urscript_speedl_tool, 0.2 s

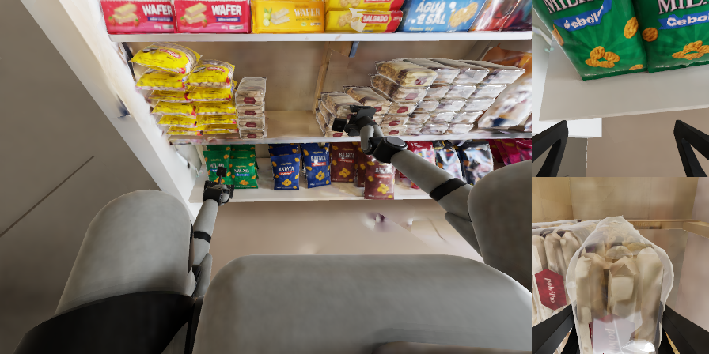R 334 276 626, -13 0 99, 0 -100 0, 50. L -232 621 527, -15 66 73, 97 24 -2, 89. Base. Camera 415, 0 72 70, 100 0 0

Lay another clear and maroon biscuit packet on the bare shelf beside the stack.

speedl(in_tool([0.018, 0.030, -0.002, 0.08, -0.03, 0.04]), a=5) # right
rq_move(131) # right
speedl(in_tool([0.000, 0.000, 0.000, 0.00, 0.00, 0.00]), a=5) # left
rq_move(2) # left
set_base([0.000, 0.000, 0.00])
